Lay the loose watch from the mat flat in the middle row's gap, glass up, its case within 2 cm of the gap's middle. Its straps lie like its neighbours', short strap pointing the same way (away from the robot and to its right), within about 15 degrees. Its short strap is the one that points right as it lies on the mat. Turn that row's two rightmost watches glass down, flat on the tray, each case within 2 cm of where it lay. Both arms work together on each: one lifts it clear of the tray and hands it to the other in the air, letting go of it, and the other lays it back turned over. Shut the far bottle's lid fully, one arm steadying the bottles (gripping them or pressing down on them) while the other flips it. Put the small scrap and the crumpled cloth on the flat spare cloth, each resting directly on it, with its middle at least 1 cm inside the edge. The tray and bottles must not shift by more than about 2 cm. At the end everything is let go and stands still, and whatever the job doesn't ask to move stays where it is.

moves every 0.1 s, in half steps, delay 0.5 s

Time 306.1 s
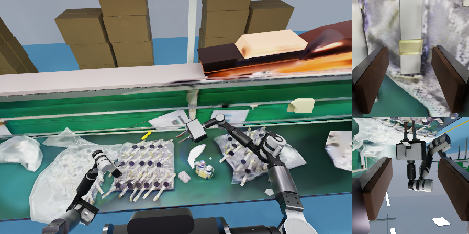C548 R498731408411533469533500406036e616707366 L396783376510599510572499431034e353764318

L504468502506500496500
L506436504511498491500
L522424524515498485500
L537420541517500485500
L543420545515500485500
L545420545515498483500
L524454526511498491500
L506488506
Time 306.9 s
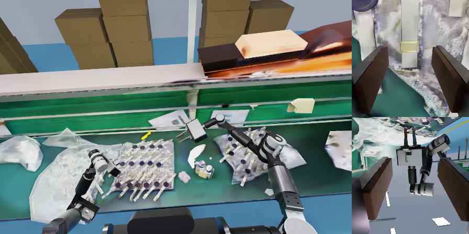C548 R498731408411533469533500406036e616707366 L398774377515598515572500431034e354763320

hold
hold
hold
L508502505498500500500e504498504
L527506514496502500500e517492511
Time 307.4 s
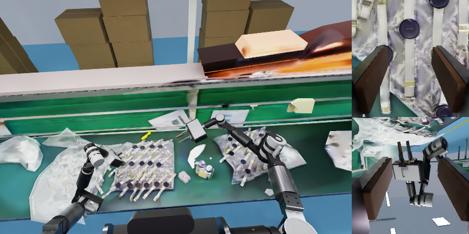C548 R498731408411533469533500406036e616707366 L406758386526593527573500431034e360757328

L554508526494502498500e535486521
L582512534490504497500e550478530
L601516540488504499500e563468537
L617518541488504501500e573460539
L626518537490506505500e581452538
L630518534489506507500e588446537
L628518527491504509500e590442533
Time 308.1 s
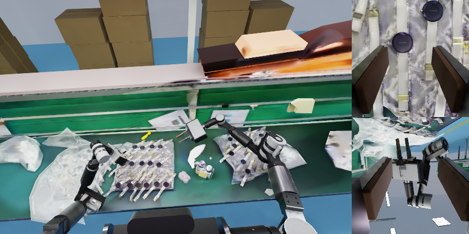C548 R498731408411533469533500406036e616707366 L415760390527594523572496430034e365754331

L619518521493502512500e588440527
L607518516497502512500e583440520
L593514513499502512500e577442514
L576512510499502512500e570446509
L558508506501502512500e556454504
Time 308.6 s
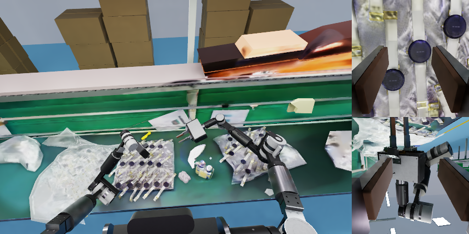C548 R498731408411533469533500406036e616707366 L447765400524596511569491428034e385743340

L540504505503500510500e542466501
L522502504e524480500
L508500501e508492501
hold
hold
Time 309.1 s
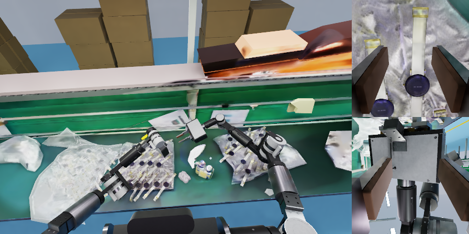C548 R498731408411533469533500406036e616707366 L472770404513599509568497427034e405728344

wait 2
L506516500498504502500e502492502
L516552503496508506500e506476506
L512574507493508508500e507468509
L499558508496504506500e506474506
L496524504e500490504
L498504502
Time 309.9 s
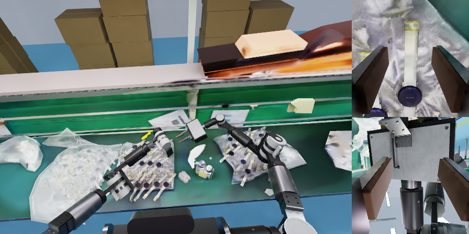C548 R498731408411533469533500406036e616707366 L477771405510599509568500427034e410724345

hold
hold
hold
hold
L500502500500502500495
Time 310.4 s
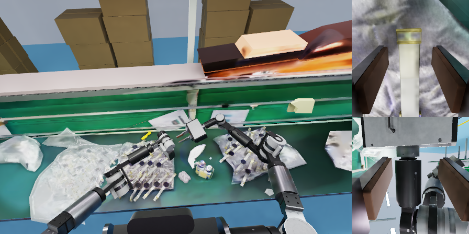C548 R498731408411533469533500406036e616707366 L479783406506600506565500424034e411719346

L500504500500502500495
L500504500500500500491
L500504500500500500492
L500504498e509514493
L500504500e509516491
L502506498
L500504500
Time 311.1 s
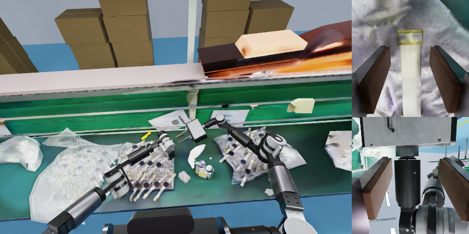C548 R498731408411533469533500406036e616707366 L479783406507600506565500424029e411719346

L500504500
hold
L500504500
L500504500
L500504500
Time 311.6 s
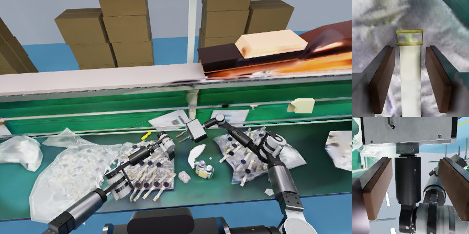C548 R498731408411533469533500406036e616707366 L479784406507600506565500424024e413721345

L500500500
hold
hold
L500498500
L498496500
hold
hold
L500502500
L500504500
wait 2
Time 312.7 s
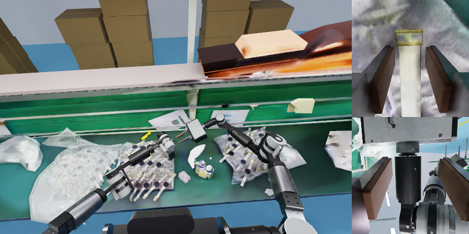C548 R498731408411533469533500406036e616707366 L479785406507600506565500424024e413721345

hold
hold
hold
hold
L500502500
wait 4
L500502500500500500495
L500502500500500500495
L500500500500500500489
L500500500500500500495
L498500500500500500491
L500500500500500500495
L500500500500500500492
L500500500500500500495
L500500500500500500495
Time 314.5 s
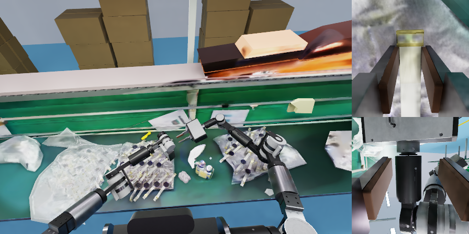C548 R498731408411533469533500406037e616707366 L479785406507600506565500424017e412721345

L500500500500500500495
L500500500500500500505
hold
hold
L502458502511500489500
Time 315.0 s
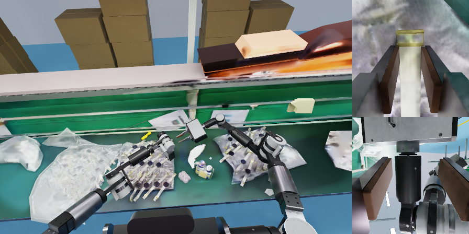C548 R498731408411533469533500406037e616707366 L479785406507600506565500424017e412722345

L502416502522498476500
L498418502524498472500
L498426502524500472500
L500430502524500472500
L500432502524500472500
L498432502524500472500
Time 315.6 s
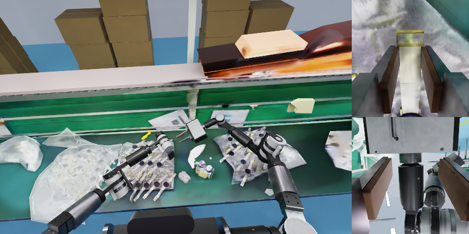C548 R498731408411533469533500406037e616707366 L479778406513598512565500424017e407725345

L498432500524500472500
L498436498516514477500
L498442498509528483500
L498440500509530483500
L498442498509530483500
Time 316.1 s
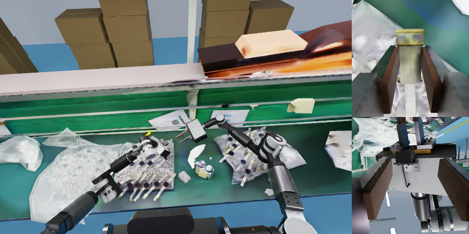C548 R498731408411533469533500406037e616707366 L480758406539586534565501424017e389736344

L496440498511530483500
L496440500511530483500e465480507
L498466500505516490500e477484506
L496492502
hold
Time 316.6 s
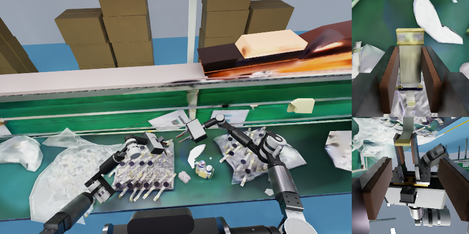C548 R498731408411533469533500406037e616707366 L480741406562571533548499412017e379739343

hold
hold
hold
hold
hold
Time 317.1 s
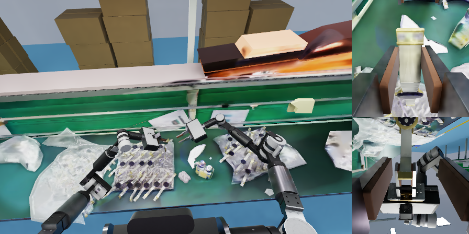C548 R498731408411533469533500406037e616707366 L480732405573563526534500406017e373736344

R450520492e466510503
R360554474e399530505
R344558461e388534502
R422526472e444518498
R484506493
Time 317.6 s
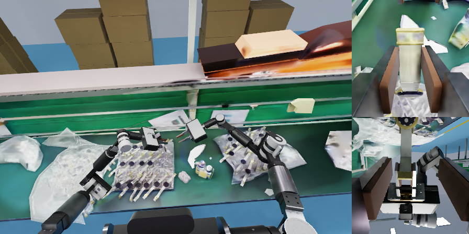C548 R498731408411533469533500406037e614707366 L480732405573563526534500406017e373736344

hold
hold
hold
hold
hold
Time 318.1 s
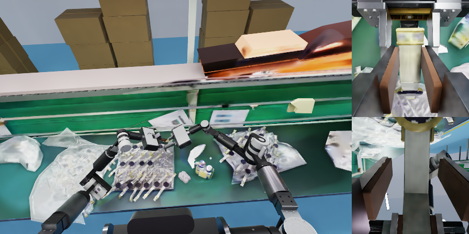C548 R474740403411533468534500406037e599712366 L480732405573563526534500406017e373736344

R500500500498502498495
R500500500498502498495
R500500500500500500489
R500500500500500500489
R500500500500500500489
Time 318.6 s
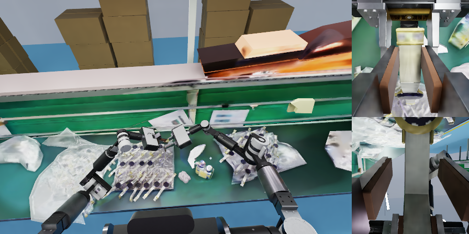C548 R474740403411533468534500406037e599712366 L480732405573563526534500406017e373736344

R500498500500500500489
R500500500500500500489
R500500500500500500491
R500500500500500500492
R500500500500500500495
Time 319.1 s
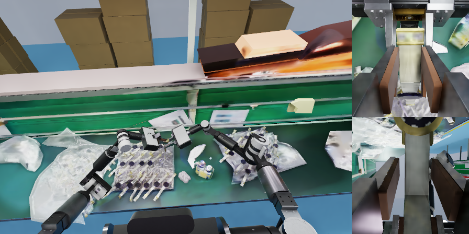C548 R474740403411534469533500406023e599712366 L480732405573563526534500406017e373736344

R500500500500500500505
hold
hold
hold
hold
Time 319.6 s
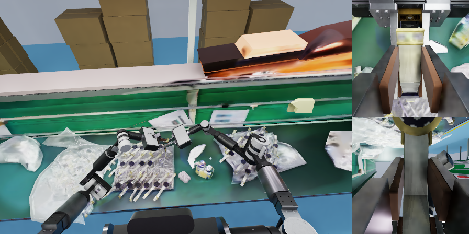C548 R474740403411534469533500406017e599712366 L480732405573563526534500406017e373736344

hold
hold
L500500500500500500518
L500500500500500500518
L500500500500500500507
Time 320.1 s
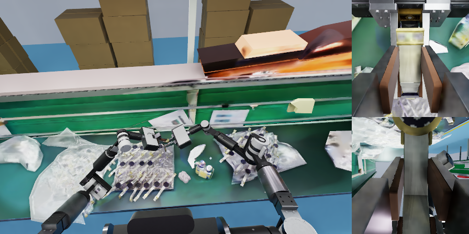C548 R474740403411534469533500406017e599712366 L480732405573563526534500406017e373736344

hold
hold
hold
hold
hold
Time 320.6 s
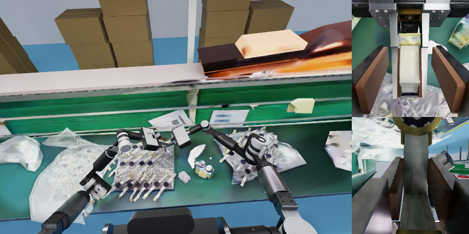C548 R474740403411534469533500406017e599712366 L480732405573563526534500406034e373736344

L480466493
L459432487
L449414486
L447410482
L471448490
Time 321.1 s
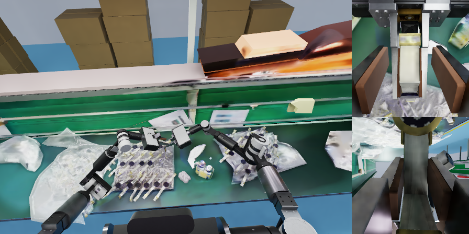C548 R474740403411534469533500406017e599712366 L480732405573563526534500406034e373735344

L492486499
hold
hold
hold
hold
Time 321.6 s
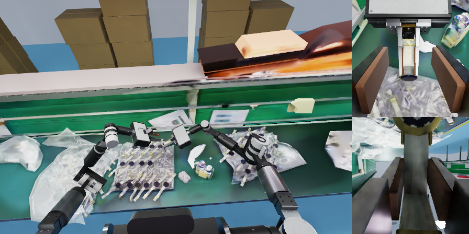C548 R474740403411534469533500406017e599712366 L469714401573563526534500406034e367728347

hold
R510504503511492489500
R520508505520484479500
R521504510524482478500
R521504510524482478500
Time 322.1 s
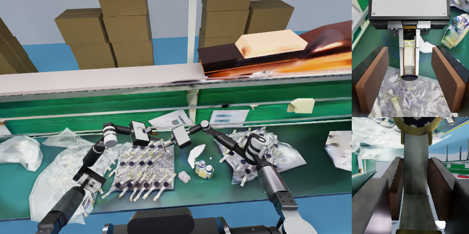C548 R474740403411534469533500406017e598711366 L469713401573563526534500406034e367727347

R521504510524482478500
R521506510524484476500
R521506510524484476500
R522506508526482478500
R520506507524482478500
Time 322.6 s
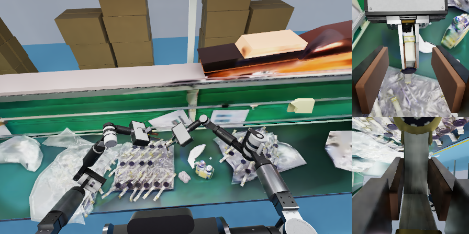C548 R478742404421551465544507410017e593702368 L469713401573563526534500406034e367727347

R518506507524482476500
R504510498519486481500
R493516487513490489500
R491520485509492491500
R487518487504496494500
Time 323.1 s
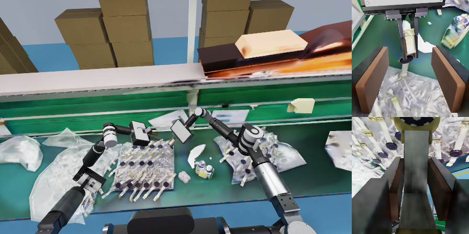C548 R484745406441574468560514422017e585689367 L469713401573563526534500406034e367727347

R483516487
R483516485
R483516485
R483516485
R483518485
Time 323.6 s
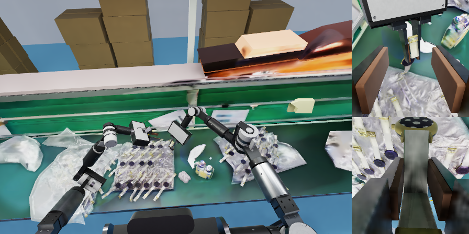C548 R485748405455585473570515430017e579683366 L469713401573563526534500406034e367727347

R483518485
R483516485
R483518487
R485520489
R485520487
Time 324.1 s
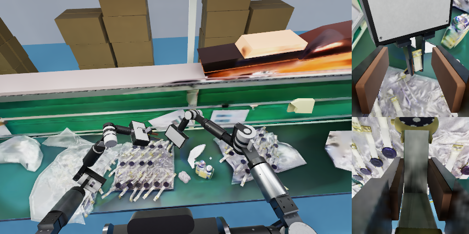C548 R480753401455585474570515430017e577685366 L469713401573563526534500406034e367727347

R485520487
R485520487
R485520487
R485520489
R485520489
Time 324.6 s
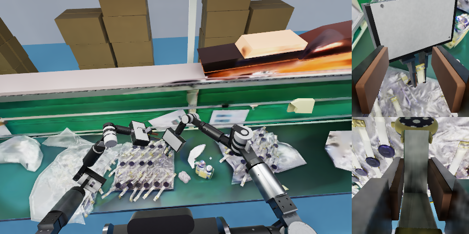C548 R475757398455585474570515431017e575688366 L469713401573563526534500406034e367727347

R485520489
R485520487
R485520487
R485522489e488524495
R485522489e486524495
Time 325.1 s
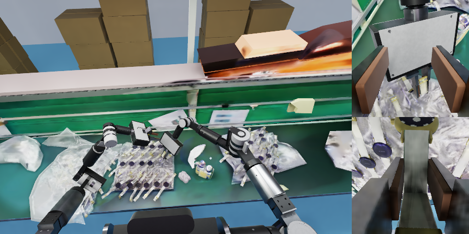C548 R471763394455585473570515431017e572691365 L469713401573563526534500406034e367727347

R483520487
R483520487
R485520489
R492512493
R494510494
